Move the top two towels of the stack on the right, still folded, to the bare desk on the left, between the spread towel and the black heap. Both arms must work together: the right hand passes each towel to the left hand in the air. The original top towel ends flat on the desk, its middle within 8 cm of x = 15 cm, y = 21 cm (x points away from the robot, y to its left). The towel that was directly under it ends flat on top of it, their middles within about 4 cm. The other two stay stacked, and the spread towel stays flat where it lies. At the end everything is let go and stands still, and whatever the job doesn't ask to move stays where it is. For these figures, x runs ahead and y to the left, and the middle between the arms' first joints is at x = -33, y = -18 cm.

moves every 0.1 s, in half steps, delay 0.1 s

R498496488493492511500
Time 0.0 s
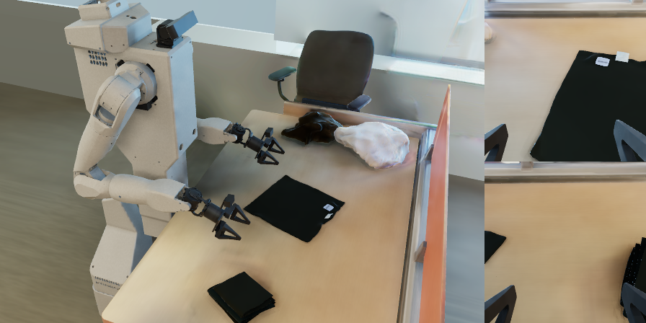C534 R502788570587536466464499407089e355778631 L542789686587537467464500407089e392777737

R492494473487482524495
R493486462482476528490
R492482456480478527492
R494486462481478528492
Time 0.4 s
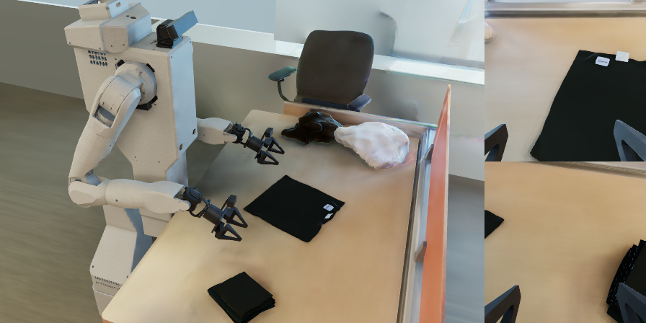C534 R501788566584546473476487404080e354778617 L542789686587537467464500407089e392777737

R494486462482478528495
R494486460482478528492
R493488458481476530495e502464359
R491490457479476531491e503454352
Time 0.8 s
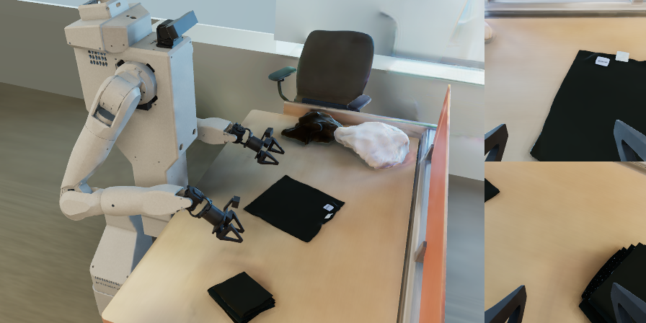C534 R499786561578559479494474404070e353775595 L542789686587537467464500407089e392777737

R491492457478474534494e506442347
R490496455479474535492e511430343
R489502453478472538495e516420339
R489504447476470539491e520418350
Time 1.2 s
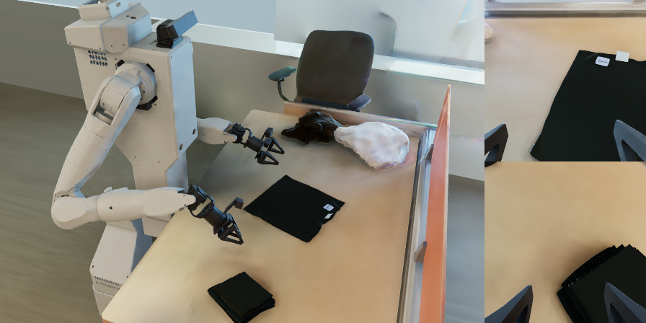C534 R498785555570569482511465407059e354768574 L542789686587537467464500407089e392777737

R488506443475470541494e535458409
R488508443475472541493e539472432
R492508448479476535500e537464431
R492510456483480530493e528450419
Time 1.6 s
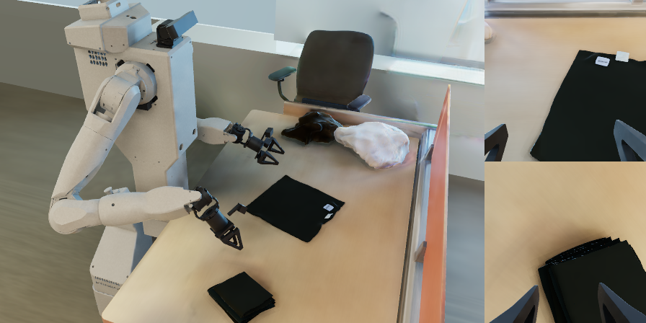C534 R496787548556581483536458417048e358760559 L542789686587537467464500407089e392777737

R494506455484482525495
R496506461485484523493
R496508465485484523500
R499500475490490512500e516486479
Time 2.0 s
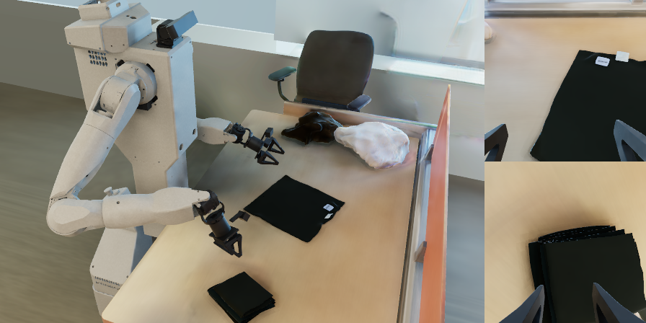C534 R494790542543588481554458427039e363751545 L542789686587537467464500407089e392777737

R500498477493492509500e512496491
R500508487495492510500
R491516493497490516500
R498498482495496508500e509500497
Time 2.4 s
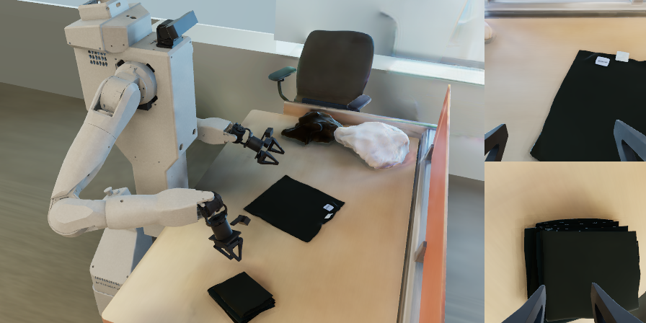C534 R493792539536591480563460433038e366747541 L542789686587537467464500407089e392777737

R503494480494496507492e510510505
R502506493496494508492
R496514495498492511500
R496504484495492510500
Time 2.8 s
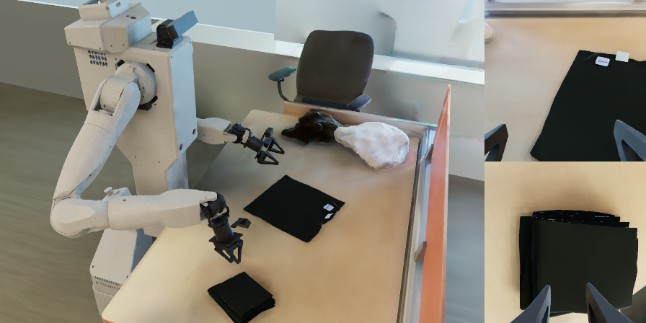C534 R493793537532592477568461438030e368747539 L542789686587537467464500407089e392777737

R500498483496496506500e507506502
R501496491e504514511
R501502504
R495508510
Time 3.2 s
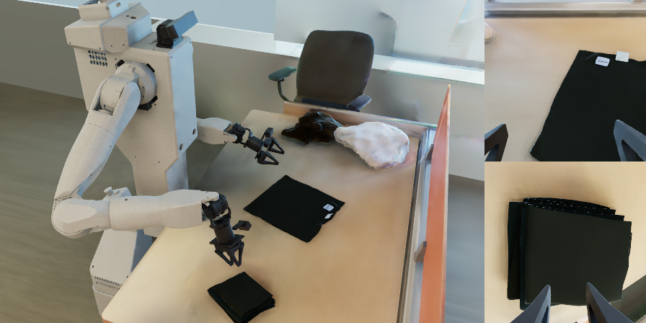C534 R494792533530592474571460442030e369746538 L542789686587537467464500407089e392777737

R497504503
R499502503
hold
hold
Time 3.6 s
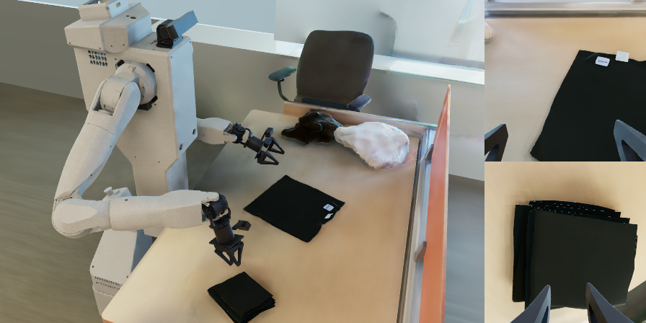C534 R493792534529592475571461442030e370747539 L542789686587537467464500407089e392777737

hold
R499520503509508507500
R498540505516516513500
R503538503513516512500
R506528504510510509500e526542531
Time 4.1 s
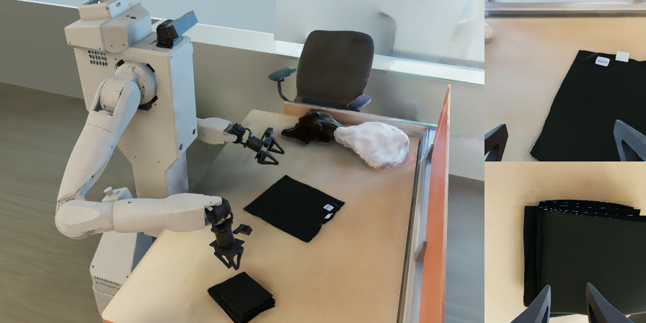C534 R492798535522595479570470435030e372749540 L542789686587537467464500407089e392777737

R503522503509508507500e521544535
R507526508511510507500
R502530512512510509500
R504522499507510508500
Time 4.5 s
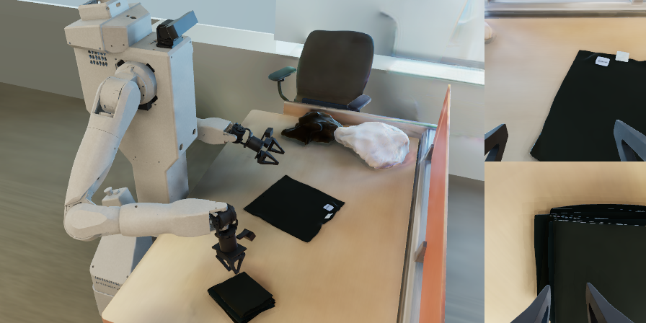C534 R492804536514598486567480428030e376755544 L542789686587537467464500407089e392777737

R504520499507508506500e518524521
R504520499504506505500e514528527
R503520508
R500518506
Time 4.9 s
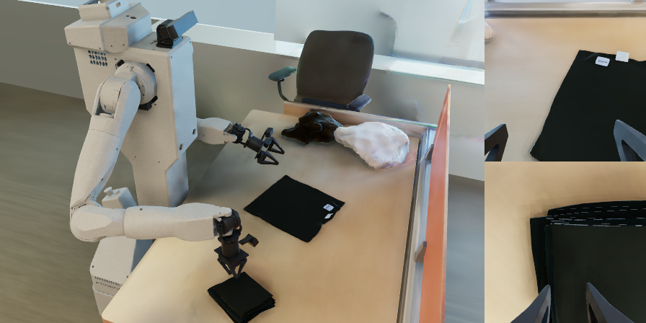C534 R492807536509599489564485424030e379758547 L542789686587537467464500407089e392777737

R500514500
R500514500
R496510506500500500488e496518523
R493506509500500500488e493520526
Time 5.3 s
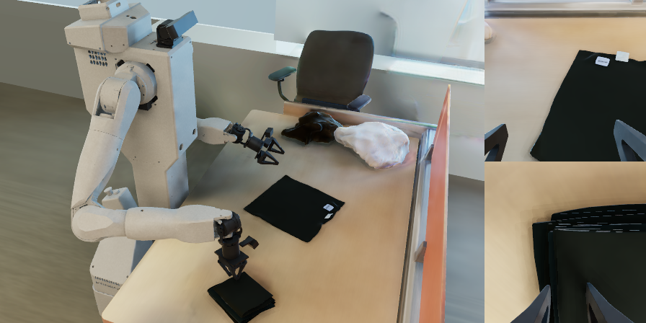C534 R492810536509599489564486424027e379760549 L542789686587537467464500407089e392777737

R489508517502500499476
R491506516502498499483
R493506509500498500492
R494504502500500500492
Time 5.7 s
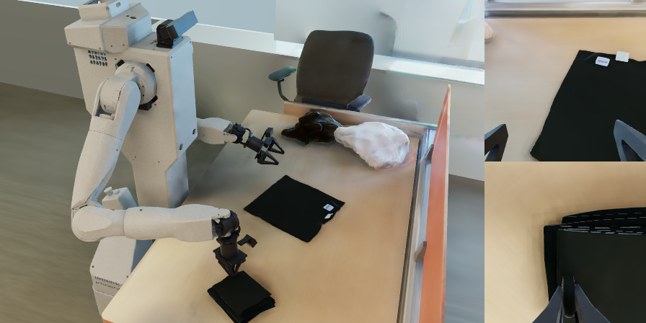C534 R491810538509599489564486425009e378762552 L542789686587537467464500407089e392777737

R498502501500500500492
hold
R503486497500496500492
R505472492501492497492
